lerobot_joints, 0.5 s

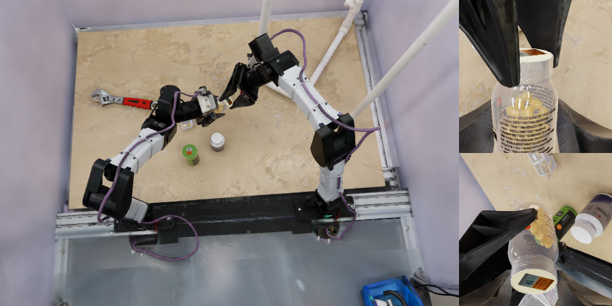R joints 26 112 104 -58 -38 54, 330 -1 208, 0 70 -72, -34 -67 -65, 39. L joints -26 87 48 17 44 28, 329 27 171, 29 -92 -27, -95 -24 -19, 51. Camera -123 19 1215, 27 -1 -96, -6 -100 -1
{"right_j1.pos": 26.0, "right_j2.pos": 112.5, "right_j3.pos": 104.4, "right_j4.pos": -58.3, "right_j5.pos": -38.5, "right_j6.pos": 54.2, "right_grip.pos": 45, "left_j1.pos": -25.9, "left_j2.pos": 87.2, "left_j3.pos": 48.4, "left_j4.pos": 16.7, "left_j5.pos": 44.2, "left_j6.pos": 27.9, "left_grip.pos": 58}

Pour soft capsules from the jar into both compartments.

{"right_j1.pos": 25.4, "right_j2.pos": 107.6, "right_j3.pos": 94.7, "right_j4.pos": -54.4, "right_j5.pos": -39.0, "right_j6.pos": 97.1, "right_grip.pos": 0, "left_j1.pos": -25.7, "left_j2.pos": 87.0, "left_j3.pos": 47.4, "left_j4.pos": 18.8, "left_j5.pos": 44.4, "left_j6.pos": 28.1, "left_grip.pos": 11}
